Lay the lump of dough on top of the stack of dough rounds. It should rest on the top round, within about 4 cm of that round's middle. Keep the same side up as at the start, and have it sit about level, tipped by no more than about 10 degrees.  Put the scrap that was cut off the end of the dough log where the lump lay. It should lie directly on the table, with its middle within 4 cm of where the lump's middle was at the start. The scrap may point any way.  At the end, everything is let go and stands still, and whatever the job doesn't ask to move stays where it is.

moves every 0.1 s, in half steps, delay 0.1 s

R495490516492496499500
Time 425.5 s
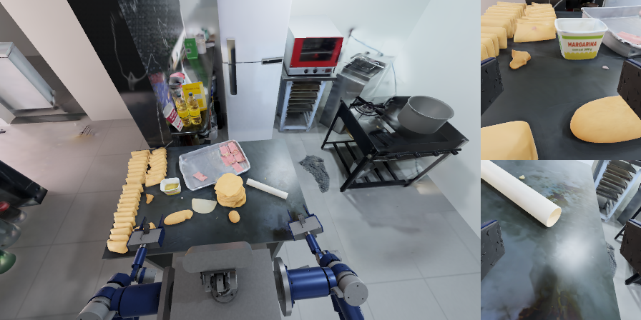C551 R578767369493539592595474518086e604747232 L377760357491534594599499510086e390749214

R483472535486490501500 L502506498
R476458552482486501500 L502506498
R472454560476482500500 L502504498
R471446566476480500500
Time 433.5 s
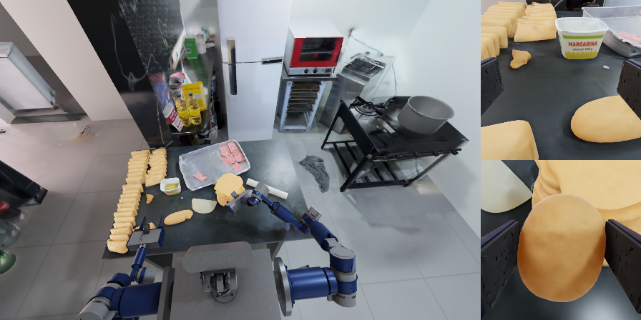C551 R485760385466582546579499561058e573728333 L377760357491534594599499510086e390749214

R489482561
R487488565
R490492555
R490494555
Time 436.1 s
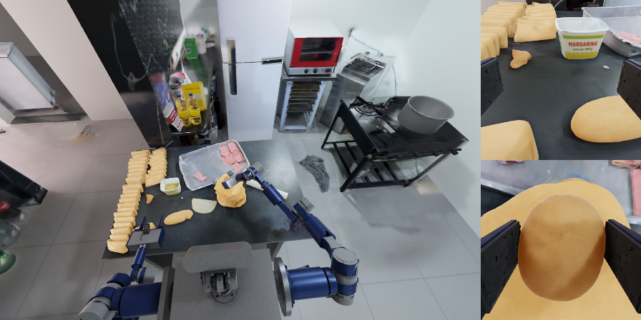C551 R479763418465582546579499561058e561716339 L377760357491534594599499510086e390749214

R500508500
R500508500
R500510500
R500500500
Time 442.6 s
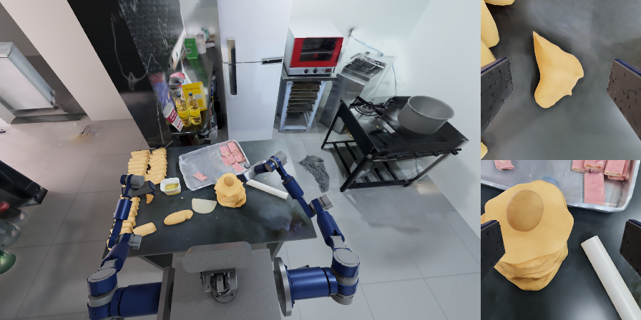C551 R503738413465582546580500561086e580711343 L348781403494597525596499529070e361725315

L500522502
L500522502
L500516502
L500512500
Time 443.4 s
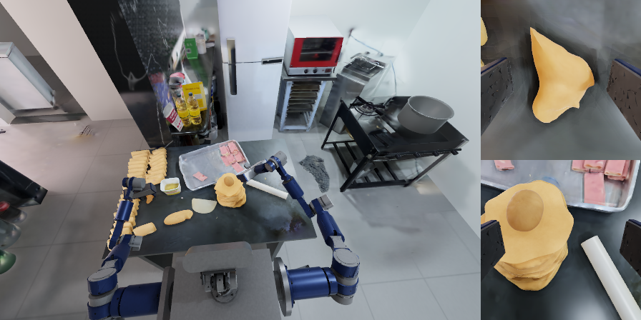C551 R503738413465582546580500561086e580711343 L347787403494597525596499529070e362726314

L500506500
L500502500500500500460
L500500500500500500460
L500498500500500500463
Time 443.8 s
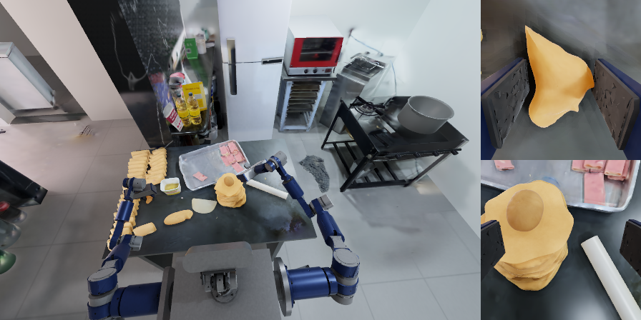C551 R503738413465582546580500561086e580711343 L347788403494597525596499529034e362726314

L500500500500500500476
L500500500500500500486
L500500500500500500486
L500500500500500500486
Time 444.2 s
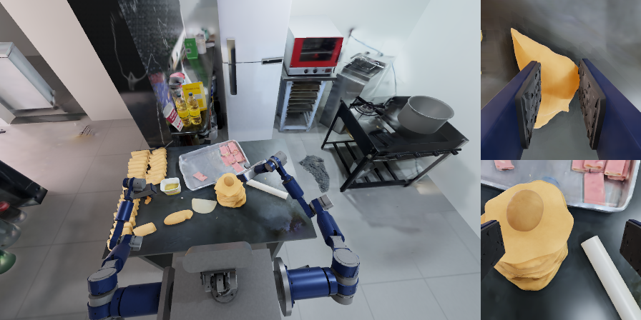C551 R503738413465582546580500561086e580711343 L347788403494597525596499529024e362726314

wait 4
L500480500
L500460500
L506434498
L510414497
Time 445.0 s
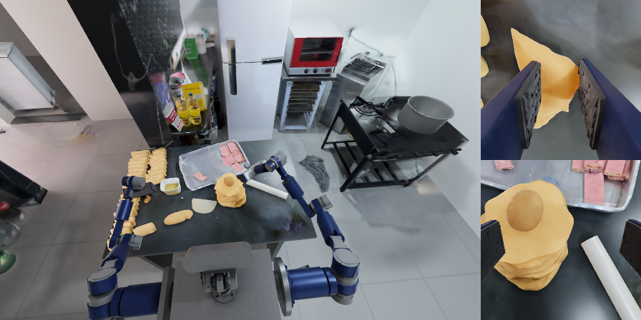C551 R503738413465582546580500561086e580711343 L348781403494597524596499528024e362725316

L535420493
L559432486
L569440483
L572444481
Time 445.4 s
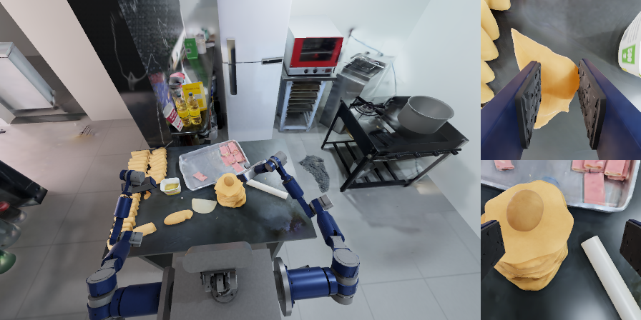C551 R503738413465582546580500561086e580711343 L356766400494597525596499529024e364723318

L571442483
L571442483
L541466491
L508492499
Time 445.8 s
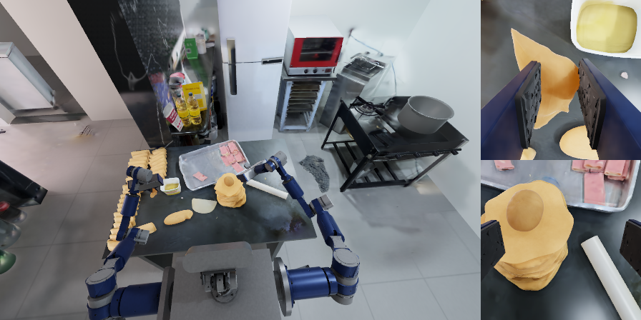C551 R503738413465582546580500561086e580711343 L372754397494597525596499528024e370722321

hold
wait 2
L518508501500506500490e506504500
L572524505496522500490e528508504
L640546504494544502490e553514510
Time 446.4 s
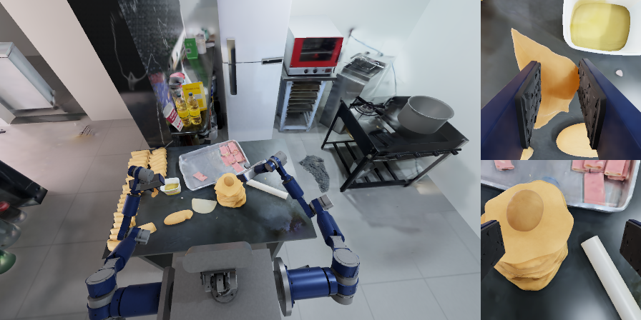C551 R503738413465582546580500561086e580711343 L375755397494597524597499525024e372722322

L701558497494562502490e577520510
L744562478492574499490e596518509
L770552454494582498490e608514504
L776540430498584496490e613512496
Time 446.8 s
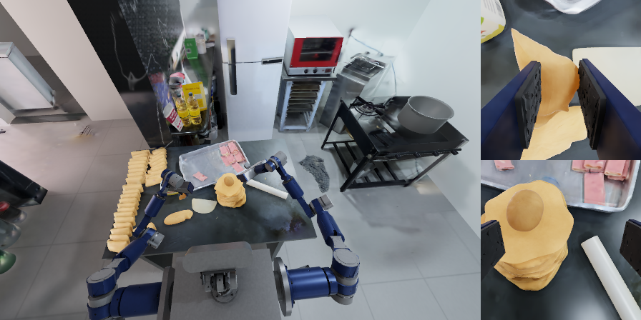C551 R503738413465582546580500561086e580711343 L420767394505598520597501475024e389726323

L769524410502582494490e613504490
L740508399504574494490e603498488
L702496403506564494490e589492487
L644492420504548496490e567492487
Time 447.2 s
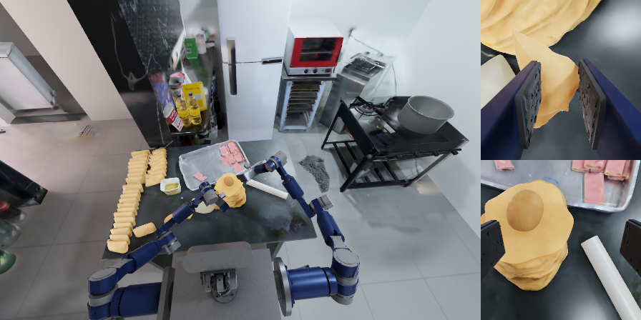C551 R503738413465582546580500561086e580711343 L475771375518597515567499425024e411727322

L584492452502526496490e541494491
L531494482502510498490e514498497
L504498496
hold
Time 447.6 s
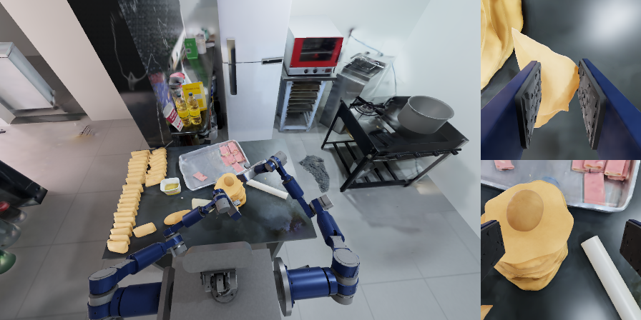C551 R503738413465582546580500561086e580711343 L491770366523596513552500415024e419726320

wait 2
L500524500
L500548500
L500552498
L500542500e514528471
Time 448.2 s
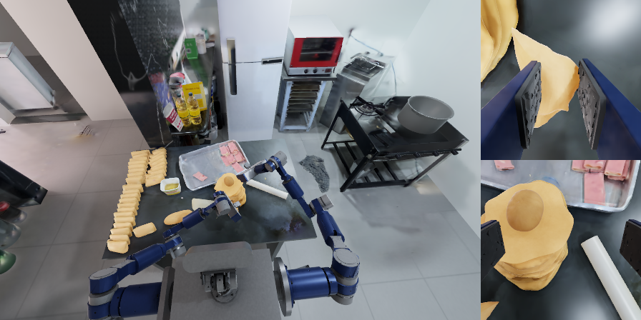C551 R503738413465582546580500561086e580711343 L491776366523596514552500415024e419728318

L500532500e520528469
L500520496
L500516498
L500518500
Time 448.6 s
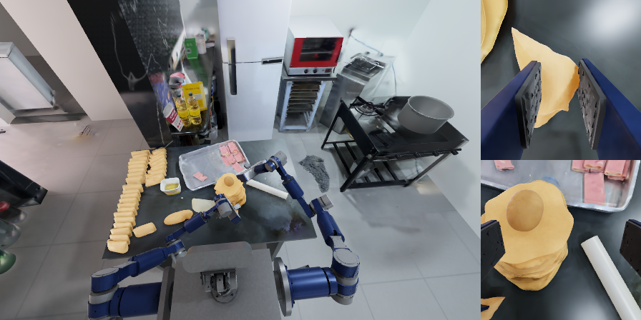C551 R503738413465582546580500561086e580711343 L490782366522597514552500415024e421732314

L500516500e513512481
L500514500e518512479
L502512498
L502510500
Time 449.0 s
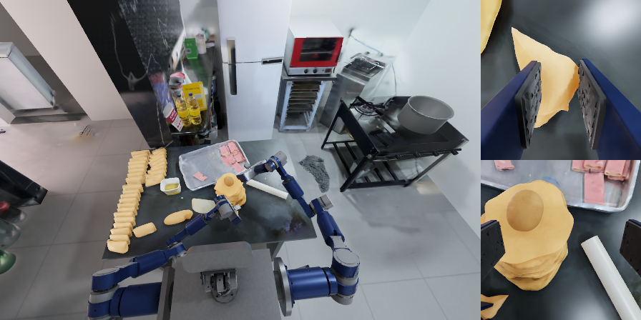C551 R503738413465582546580500561086e580711343 L490786366522597514552500415024e422734311

L500510500
L500510500
L500508500e511508485
Le513506487
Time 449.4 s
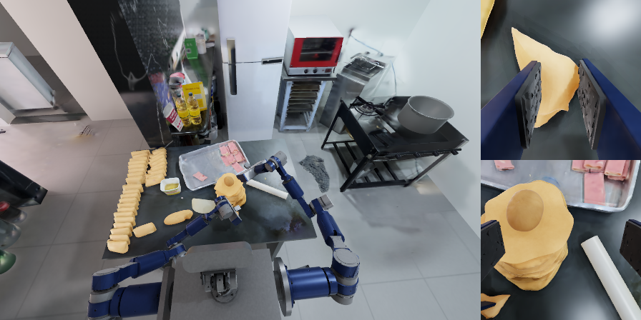C551 R503738413465582546580500561086e580711343 L490788367522596514552500415024e423735310

hold
hold
hold
L500500500500500500539
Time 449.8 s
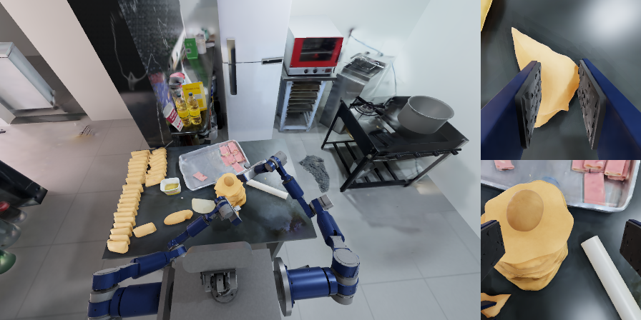C551 R503738413465582546580500561086e580711343 L490788366523596514552500415024e424735309

L500500500500500500539
L500500500500500500519
hold
hold
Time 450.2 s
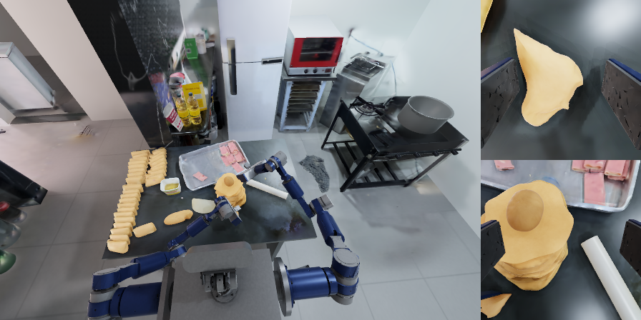C551 R503738413465582546580500561086e580711343 L490788366522596514552500415062e424735310

hold
L498482498
L496464498
L496450498
L496438498
L496434498
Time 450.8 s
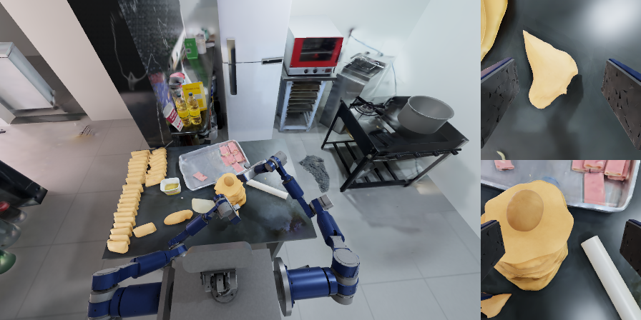C551 R503738413465582546580500561086e580711343 L489778366522597514552500414062e425733311

L494434498
L496462498
L500490500e508500497
hold
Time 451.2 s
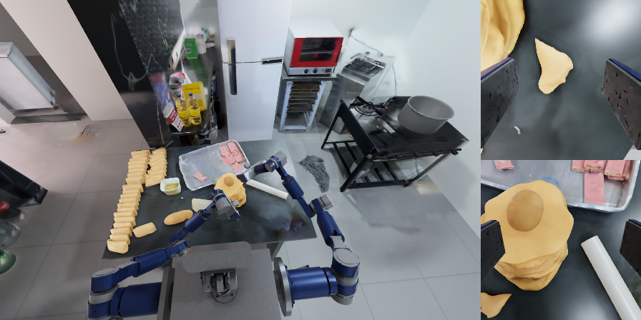C551 R503738413465582546580500561086e580711343 L489769365522596514552500415062e426730313

hold
hold
hold
hold
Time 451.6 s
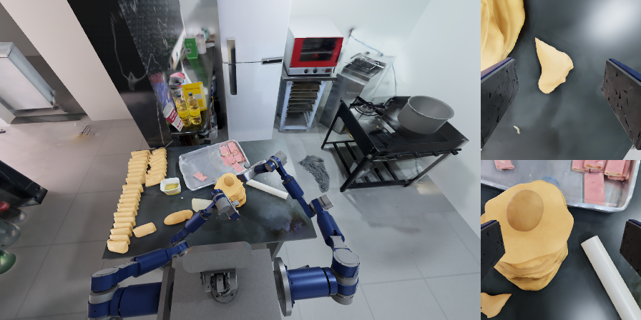C551 R503738413465582546580500561086e580711343 L489769365523596514552500415062e427730312

hold
hold
hold
hold
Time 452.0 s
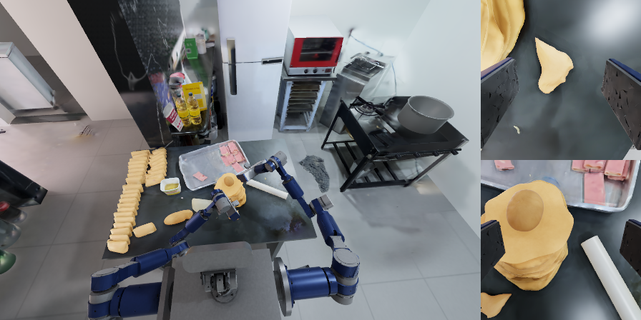C551 R503738413465582546580500561086e580711343 L489769365523596514552500415062e427730312

hold
hold
hold
hold
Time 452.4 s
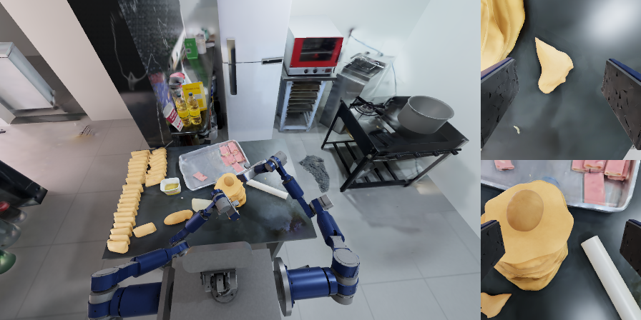C551 R503738413465582546580500561086e580711343 L489769365523596514552500415062e427730312

hold
hold
hold
hold
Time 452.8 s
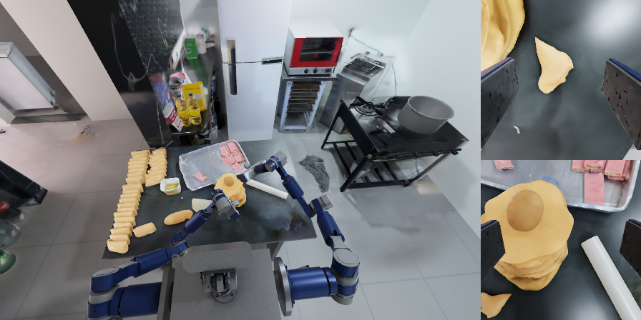C551 R503738413465582546580500561086e580711343 L489769365523596514552500415062e427730312

done
